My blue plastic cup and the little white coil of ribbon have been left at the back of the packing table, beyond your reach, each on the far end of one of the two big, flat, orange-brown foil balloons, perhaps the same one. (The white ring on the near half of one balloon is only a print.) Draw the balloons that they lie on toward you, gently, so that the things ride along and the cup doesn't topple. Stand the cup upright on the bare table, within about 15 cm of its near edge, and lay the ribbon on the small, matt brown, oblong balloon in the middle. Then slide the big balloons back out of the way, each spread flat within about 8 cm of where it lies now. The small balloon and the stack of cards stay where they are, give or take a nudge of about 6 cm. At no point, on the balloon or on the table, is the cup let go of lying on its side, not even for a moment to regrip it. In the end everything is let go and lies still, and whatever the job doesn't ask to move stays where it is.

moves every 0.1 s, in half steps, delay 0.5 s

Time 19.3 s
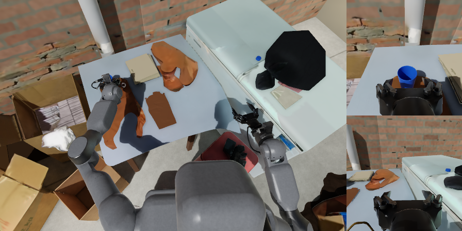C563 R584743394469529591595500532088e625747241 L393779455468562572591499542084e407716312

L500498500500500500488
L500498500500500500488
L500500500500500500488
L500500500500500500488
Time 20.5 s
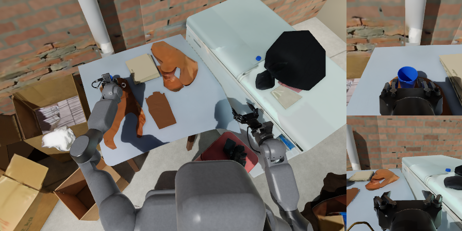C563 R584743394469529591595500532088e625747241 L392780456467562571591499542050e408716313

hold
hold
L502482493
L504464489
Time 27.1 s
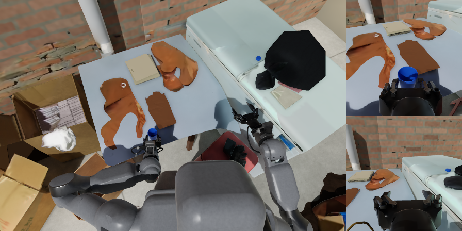C563 R584743394469529591595500532088e625747241 L469779365494562578600500508050e388728278

L500512500
L500514500
L503514500
L503514500
L502516499
L500520497
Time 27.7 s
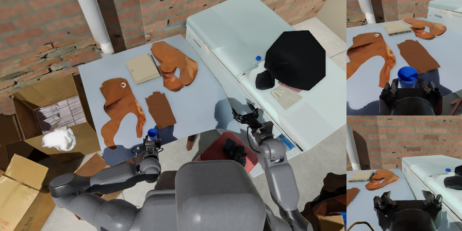C563 R584743394469529591595500532088e625747241 L469781365494562578600500508050e388728278

L500500500500500500500
L500500500
L502500499
hold
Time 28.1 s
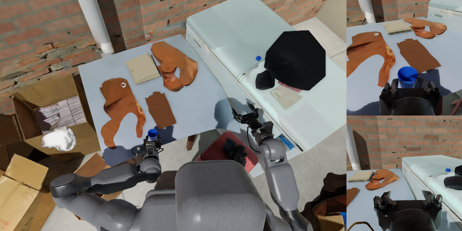C563 R584743394469529591595500532088e625747241 L469782365494561579600499508050e388729277

hold
L500500500500500500533
L500500500500500500533
L500500500500500500524
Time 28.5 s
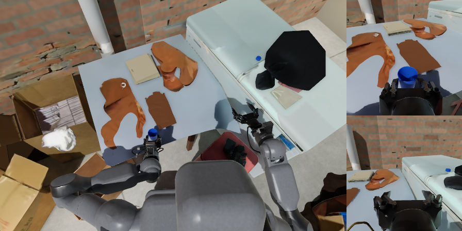C563 R584743394469529591595500532088e625747241 L469782366494561579600499508050e388729277

L500500500500500500507
hold
hold
hold
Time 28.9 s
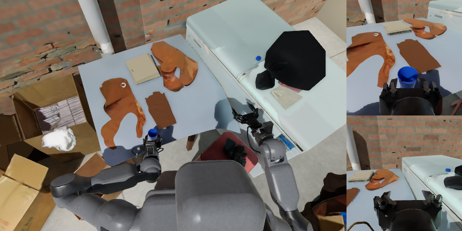C563 R584743394469529591595500532088e625747241 L469782366494561579600499508075e388729278

hold
L501484489
L503468478
L504446464
L506430455
L492434483499500498500
L478442514498498497500e487476493
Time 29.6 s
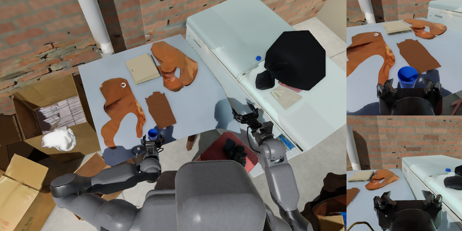C563 R584743394469529591595500532088e625747241 L469782365493561579600500509082e388728277

L464464548498494497495e488480494
L464490561496494498495
L456502570496494501500
L470500546
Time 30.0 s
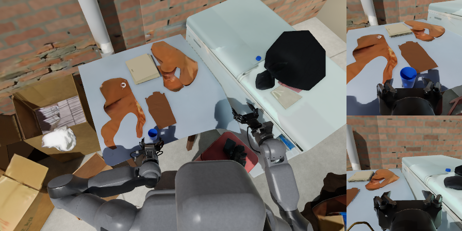C563 R584743394469529591595500532088e625747241 L468770358493563577600500509082e386725277

L470500546499494498500
L469508555495496497500
L457504569494494499500
L467500546498494501500
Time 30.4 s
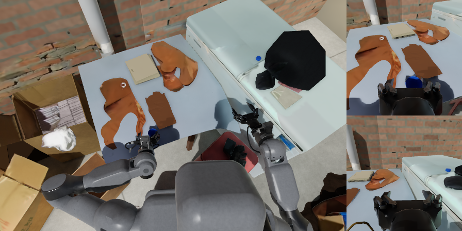C563 R584743394469529591595500532088e625747241 L461769369492566575599499512078e385722277

L473500547499494498494
L471506553493496498494
L457504569494494499500
L471500548
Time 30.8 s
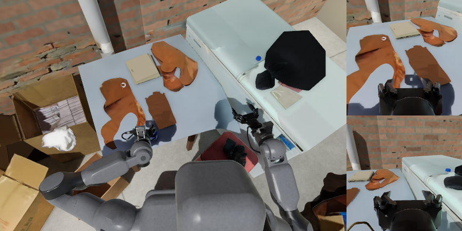C563 R584743394469529591595500532088e625747241 L456771378491569572599499514078e385721278

L473504544497496500500
L471506553494496499500
L459504568496494498500
L472500545
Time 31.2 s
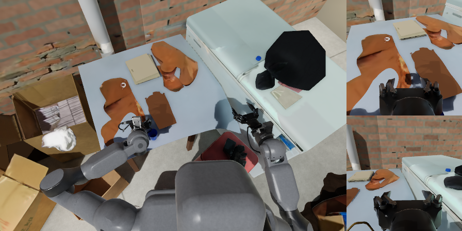C563 R584743394469529591595500532088e625747241 L450772388489571569599499517072e386720282

L470502543496494498494
L469506555493496498494e511482534
L460504569494494499495e514478540
L469502545496494501500
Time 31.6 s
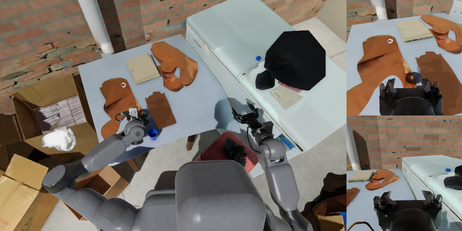C563 R584743394469529591595500532088e625747241 L445773398488574567598499519072e387720286

L475506542496496498500
L468508553494496499500
L458508563494494499500
L475504542e511474530
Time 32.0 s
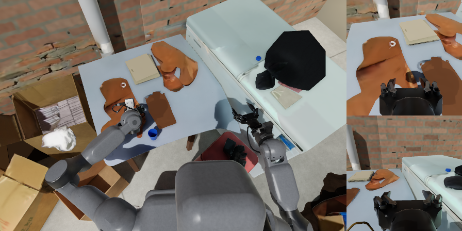C563 R584743394469529591595500532088e625747241 L438775408487576563597499522066e390718291

L469504542496494498494e512468531
L463506554494494499494
L458506566494494499500
L472506542
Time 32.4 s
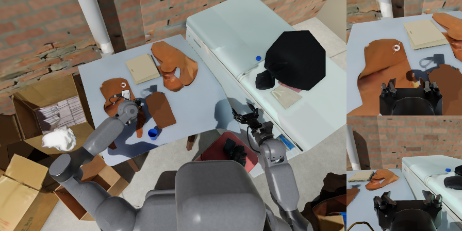C563 R584743394469529591595500532088e625747241 L433776418486579560597499524066e393716297

L469504542496494501500e521470534
L468508550494496499500e529462543
L463502554496496501500
L464504541496494501500
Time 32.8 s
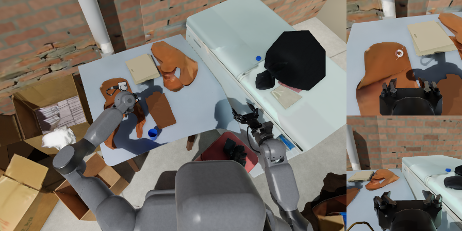C563 R584743394469529591595500532088e625747241 L427778428485581557596499527060e397712304

L476504534497496500495
L479502529497496500495e524470527
L480502523e520464525
L480496520
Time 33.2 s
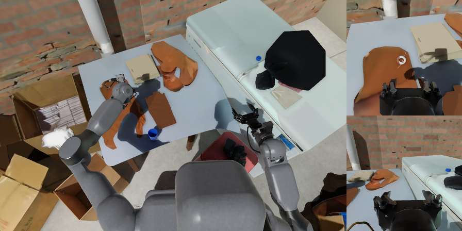C563 R584743394469529591595500532088e625747241 L421780438484583553595499530060e403707312

L487500515498498501500
L491502515
L493500513e514478515
L490500510499498498500e513472513
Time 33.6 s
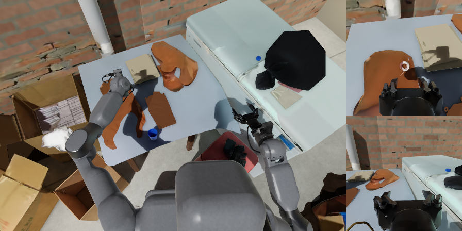C563 R584743394469529591595500532088e625747241 L418780443484584551595499531056e407705317

L484496512
L490498510
L495500504
Le502490503
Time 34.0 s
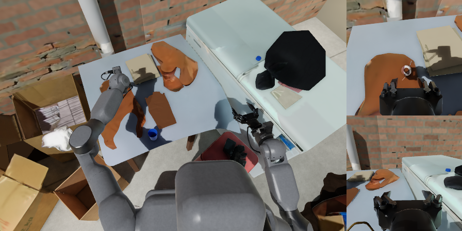C563 R584743394469529591595500532088e625747241 L417781445484585550595499532056e411702320

Le502490503
hold
L502498503
hold
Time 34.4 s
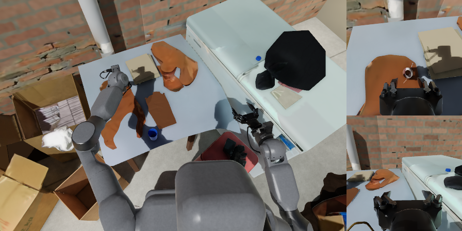C563 R584743394469529591595500532088e625747241 L415781447483585550594500533056e412699321

hold
hold
hold
hold
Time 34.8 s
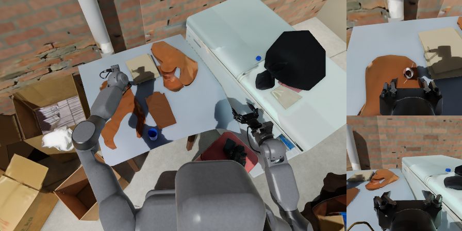C563 R584743394469529591595500532088e625747241 L415781447483585550594500533056e412698322

hold
hold
L498502504
L497506510
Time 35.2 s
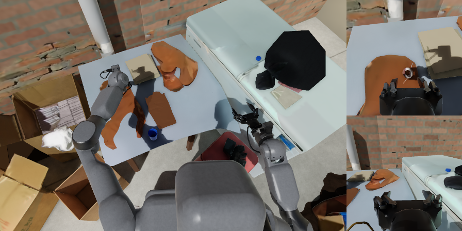C563 R584743394469529591595500532088e625747241 L415781447483585550595500533056e413698322

L496508508501500502500
L495512507
L495516507501500502500e511490507
L497514505e512486509
L491508507501500504500
L493506511502500503500
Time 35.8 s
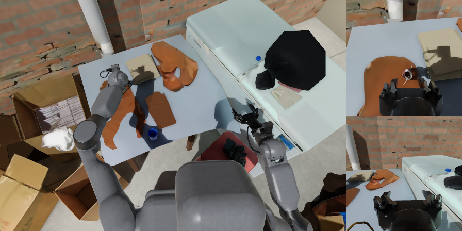C563 R584743394469529591595500532088e625747241 L415781449483585551594499533056e414698323

L496508508
L497514505501500502500
L495514507
L497514505501500502500e513494507
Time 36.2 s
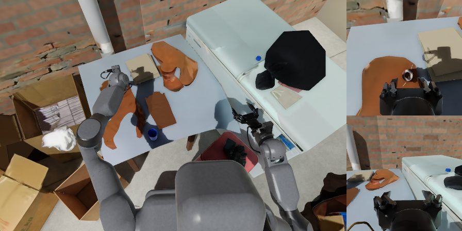C563 R584743394469529591595500532088e625747241 L414783450483584551594500533056e416697324

L495514507e513494507
L492512506501500504500
L495508504
L499516498
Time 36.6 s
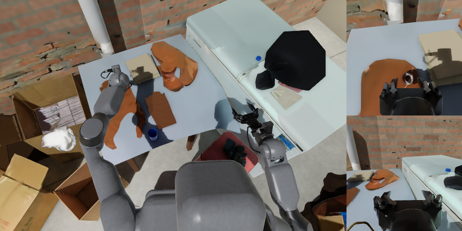C563 R584743394469529591595500532088e625747241 L414785452482583553595500533056e418697325

L497516500
L499518498
L499516498
L500516497e505496503
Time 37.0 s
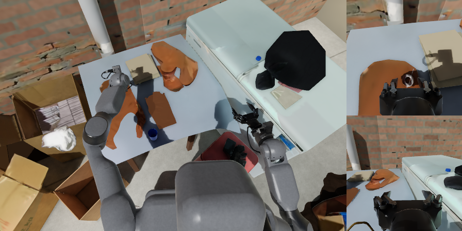C563 R584743394469529591595500532088e625747241 L413786454481582554594500533056e421698326

L500516497e505494503
L496514498
L498516497
L499520496
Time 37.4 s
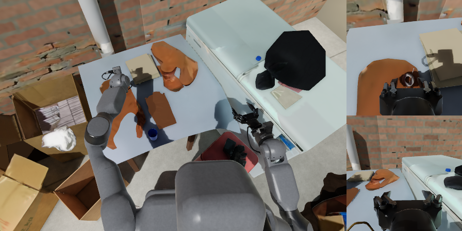C563 R584743394469529591595500532088e625747241 L413789454481582554594500533056e422699327

L500500500500500500500
L500500500
hold
hold
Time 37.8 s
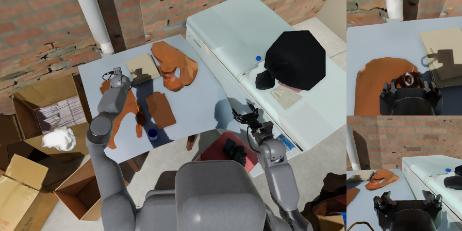C563 R584743394469529591595500532088e625747241 L413790454481582554594500533055e423698328

L500504497
L500504497
L500504497
L500502497
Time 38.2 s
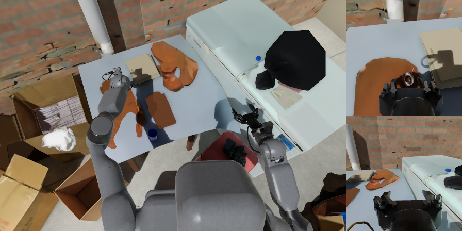C563 R584743394469529591595500532088e625747241 L413790455481582555594500533055e423699328

hold
L502502499500500500494
L500500500500500500494
L500500500500500500488
L502500499499500498488
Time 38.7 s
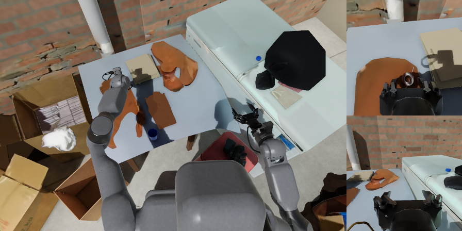C563 R584743394469529591595500532088e625747241 L413790455481582555594500533055e423699328

L502502499499500498488
L503502500500500500488
L506502501500502500488
L507502499500502500488
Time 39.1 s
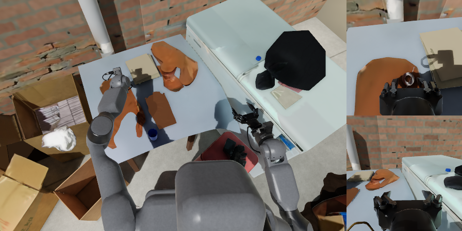C563 R584743394469529591595500532088e625747241 L413790455481582555594500533050e423699328

L506504498499500498489
L504504499499500498490
L503502500500500500494
L502502499500500500494
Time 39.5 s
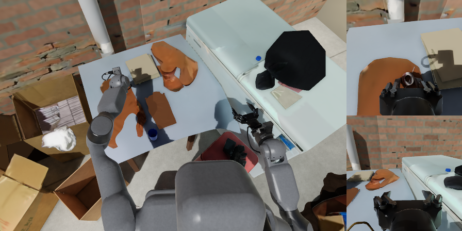C563 R584743394469529591595500532088e625747241 L412790455481582554594500533036e423699328

L502502499500500500494
L499502498500500500504
hold
hold
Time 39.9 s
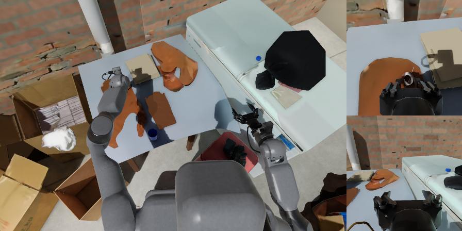C563 R584743394469529591595500532088e625747241 L413790455481582554594500533035e423699328

L501484494
L504466489
L510444484
L518426484
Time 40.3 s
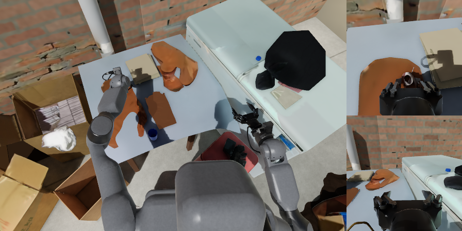C563 R584743394469529591595500532088e625747241 L413790455481582555594500533035e423698327

L539440475502504499500
L557462468502508499500
L558478467502510499500
L558482467502510499500
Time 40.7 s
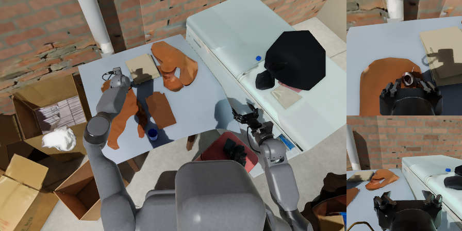C563 R584743394469529591595500532088e625747241 L414786451481582553594501533036e419695326

L559484464502508499500
L563488464502508499500
L540488479e493480495
L538488480502504499500e493480495
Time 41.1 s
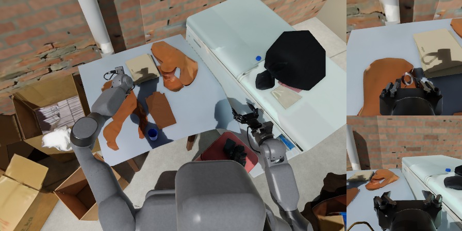C563 R584743394469529591595500532088e625747241 L423779445483583554596501529036e411689321

L545486473503506500500
L560490463502508499500
L537490479
L537488479503504500500
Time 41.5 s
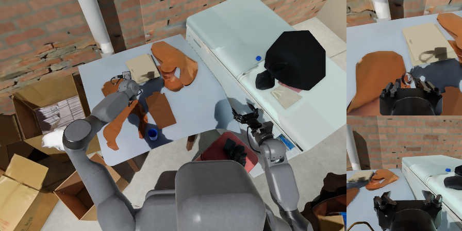C563 R584743394469529591595500532088e625747241 L434779437487583554597500524036e407686318

L545486473503506500500
L563488464500508500500
L536488482
L539488482502506499500
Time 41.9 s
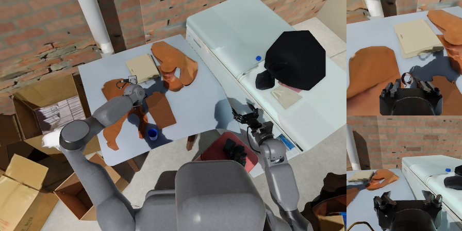C563 R584743394469529591595500532088e625747241 L443779431489583555598500520036e406684317

L547488473503506500500
L561488465502508499500e496510498
L541488481e496512498
L537494479502504499500
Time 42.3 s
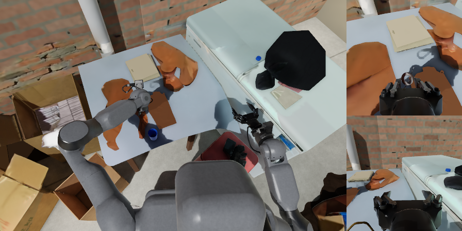C563 R584743394469529591595500532088e625747241 L452778424491583555599501516036e405684317

L543496471503504500500
L562498462502508499500
L554508468502508499500
L540516476
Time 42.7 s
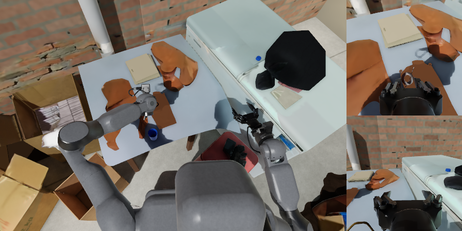C563 R584743394469529591595500532088e625747241 L462777418494583556599500511036e406684317

L525516486500504500500
L513520495e502522503
L506520501e501524502
L503522500
